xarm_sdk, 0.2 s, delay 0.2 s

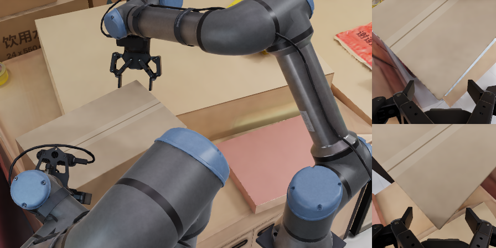R 634 -253 211, -35 41 -84, 76 65 0, 87. L 447 118 209, 43 -39 -82, -76 -65 -8, 88. Camera -373 455 1311, 52 -47 -71, -67 -74 0
right.set_servo_cartesian([633.9, -252.6, 210.6, -179.8, -32.8, 130.2])
right.set_gripper_position(847)
left.set_servo_cartesian([446.6, 118.5, 209.0, -174.1, -34.7, -52.8])
left.set_gripper_position(850)

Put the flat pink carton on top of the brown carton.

right.set_servo_cartesian([629.1, -271.9, 256.4, -179.3, -32.4, 127.1])
right.set_gripper_position(845)
left.set_servo_cartesian([441.1, 107.7, 251.1, -174.4, -35.2, -52.0])
